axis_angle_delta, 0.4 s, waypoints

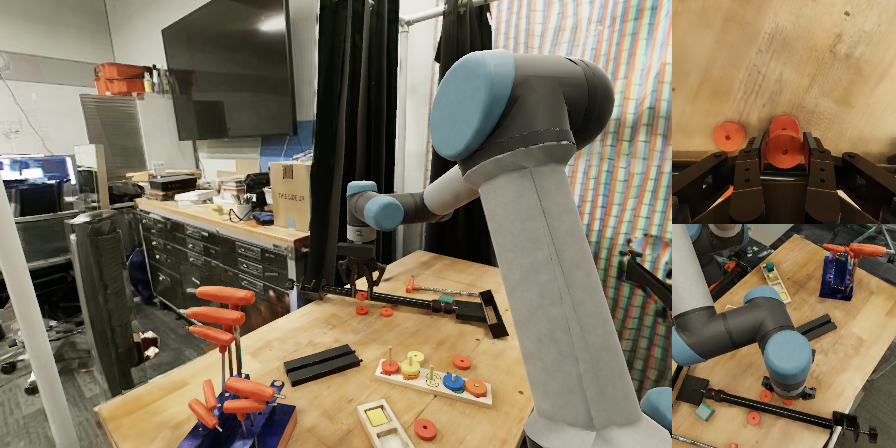R 622 -177 64, 0 0 -100, 89 46 0, 33. Camera 84 462 465, 68 -69 -24, -71 -70 -2

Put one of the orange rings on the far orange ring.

position: -0.2 0.3 -3.1; rotation: 0.62 0.77 -0.12 0.1; gripper: 0.0
